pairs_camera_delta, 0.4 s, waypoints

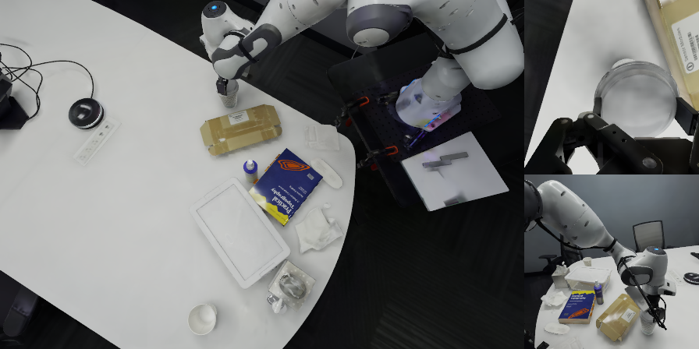R -138 -346 1119, -1 33 94, -17 93 -32, 77. Camera 1096, 0 -28 -96

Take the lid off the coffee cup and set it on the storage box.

position x=+2 y=+20 z=-2 rotation rx=-5.4 ry=-0.9 rz=+0.6 grip=-10
